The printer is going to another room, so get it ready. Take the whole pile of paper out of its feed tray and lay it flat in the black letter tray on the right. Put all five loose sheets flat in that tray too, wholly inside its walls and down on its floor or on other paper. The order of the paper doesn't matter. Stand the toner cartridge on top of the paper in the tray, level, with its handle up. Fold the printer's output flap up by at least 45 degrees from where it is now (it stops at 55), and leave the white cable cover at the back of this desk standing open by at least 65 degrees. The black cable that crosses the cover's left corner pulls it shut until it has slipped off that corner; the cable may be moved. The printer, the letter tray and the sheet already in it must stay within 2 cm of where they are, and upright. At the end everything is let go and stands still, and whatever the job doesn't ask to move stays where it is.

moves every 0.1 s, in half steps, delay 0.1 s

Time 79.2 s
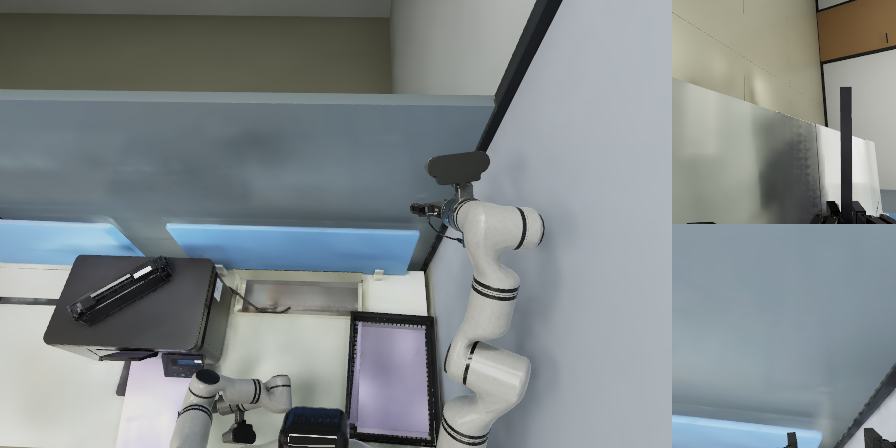C560 R549674362494579561599498513062e550645275 L385805264410540482458409505013e419739275

L494474452499476506490
L491478467499486506490
L489484485501494506490
L491486496501498506490
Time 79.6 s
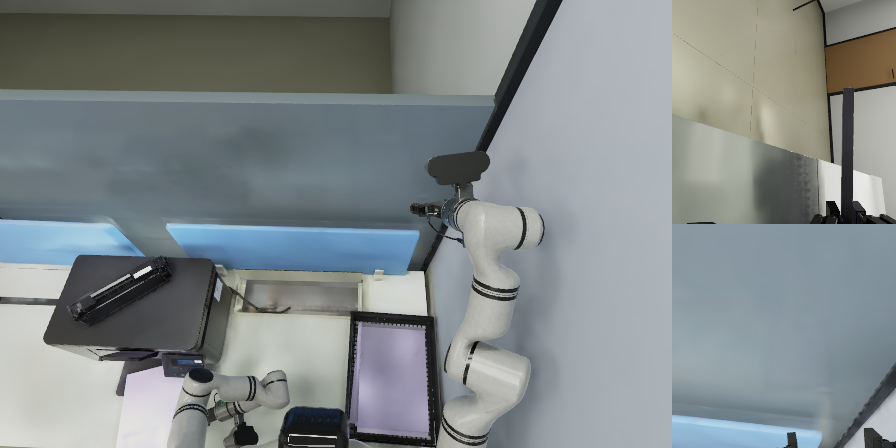C560 R549674362494579561599498513062e550645275 L386804257414541472457410500013e417738276

L491486496500498508490
L491486496500498508490
L490486498501498506490
L492490498
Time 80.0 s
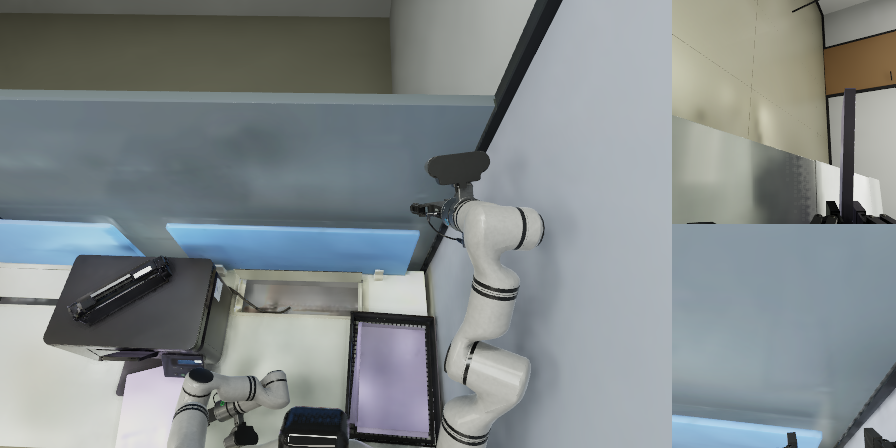C560 R549674362494579561599498513062e550645275 L385803257413540471458409500013e417738276

L494492499
L496494499
L496496501
hold
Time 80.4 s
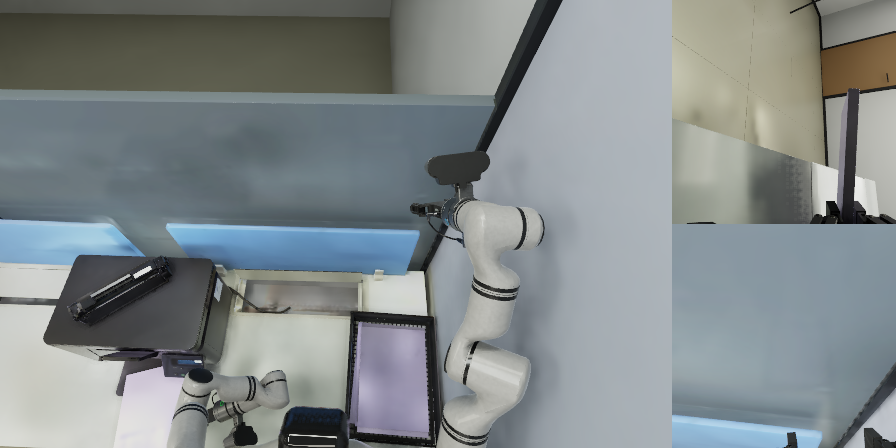C560 R549674362494579561599498513062e550645275 L385802256413539471459409500013e416738275

hold
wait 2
L501488478503486497490
L500476455503470495490
L499462440502460492491
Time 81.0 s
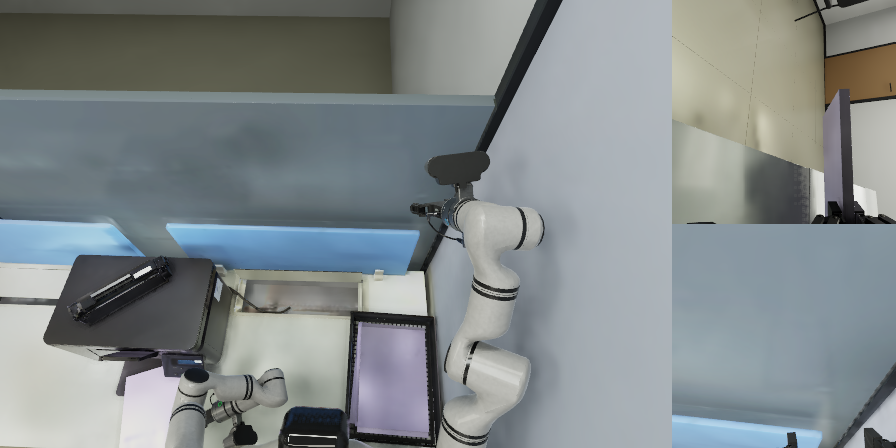C560 R549674362494579561599498513062e550645275 L385800254415540465459409495010e413736276

L502454433502456490493e425448506
L497434450501464496491e433438514
L498424473500472498489
L498430491500482500489
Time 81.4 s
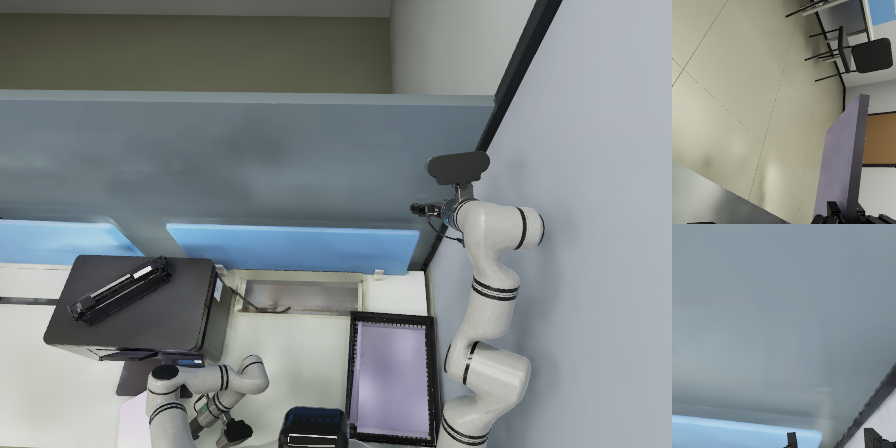C560 R549674362494579561599498513062e550645275 L386790242430545445457411482011e400728276

L497440493500486500492
L501470496500492498494e486462515
L500490500500498500494e499474516
L503502505502500498494
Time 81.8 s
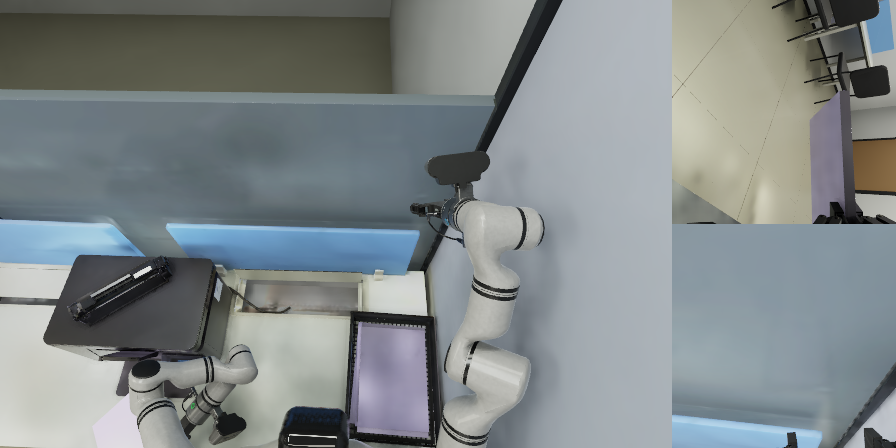C560 R549674362494579561599498513062e550645275 L385780241435544438460411479007e395720277

L503504503
L504502501
L504502501
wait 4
L508484510510490494494
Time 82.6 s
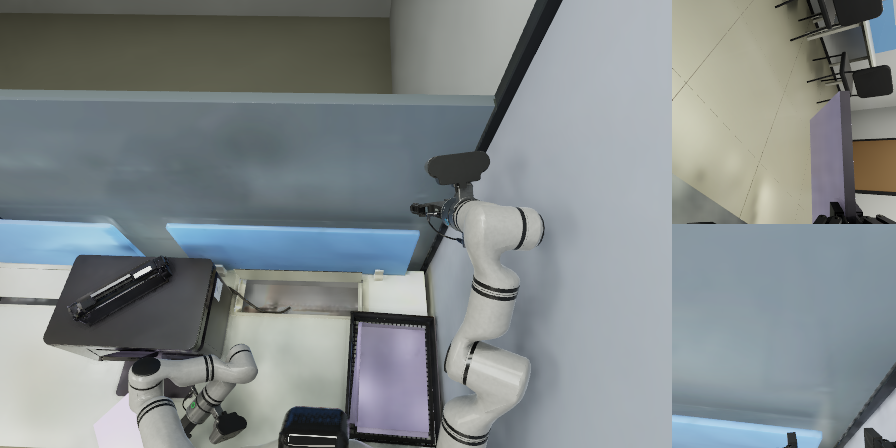C560 R549674362494579561599498513062e550645275 L385780241435545439459411478007e394718278

L514466519521478490494
L512448529531468488494
L514442532536464487494e440368483
L513440534535460489494e446358474
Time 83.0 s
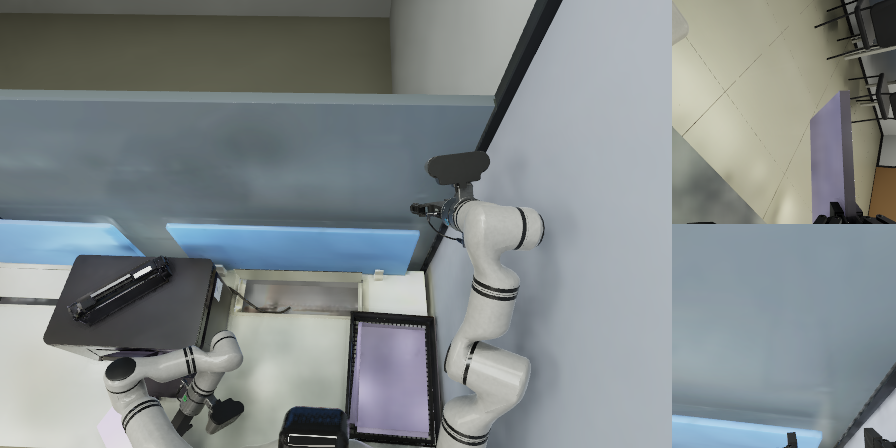C560 R549674362494579561599498513062e550645275 L390774245450560438457420458007e387707276

L517442543537458490494
L522448548534456493494
L526454549530454494494
L535462557526450495494
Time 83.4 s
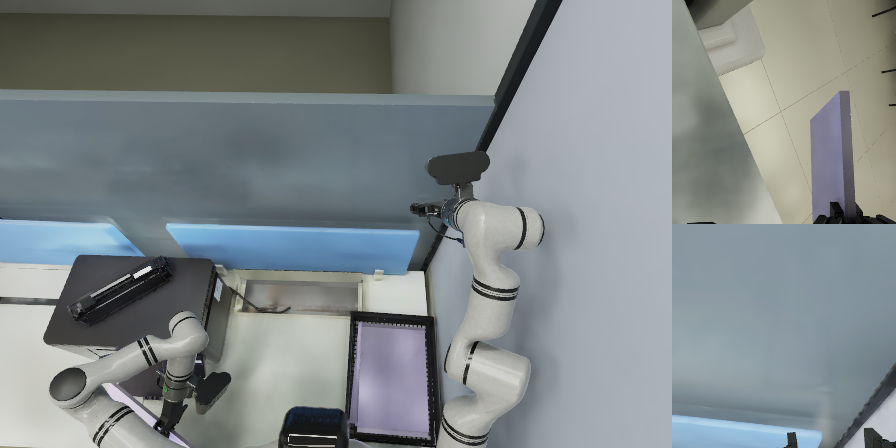C560 R549674362494579561599498513062e550645275 L395763254473578443467437429007e379685270

L538466561521448496494e501450484
L544472569519450498494e507462497
L547474574519450498494
L553478577515448497494
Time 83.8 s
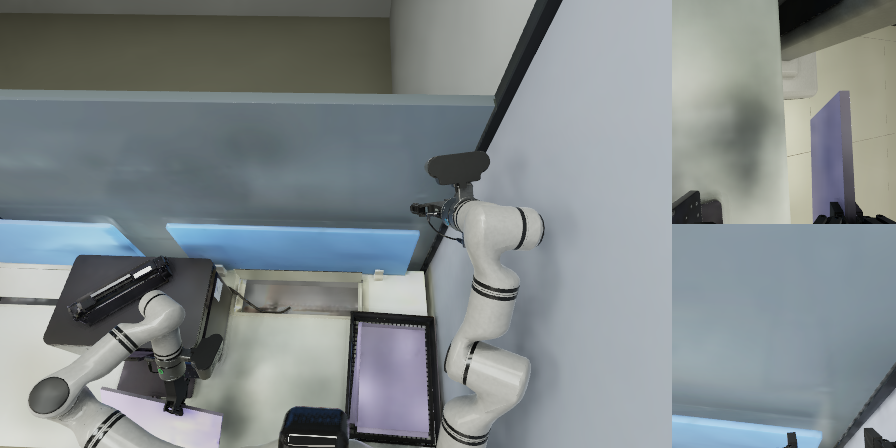C560 R549674362494579561599498513062e550645275 L404757267495586450495449414007e379676267

L556478580511448498494
L566484584505450497494
L571486585501450496494
L577490588497450495494
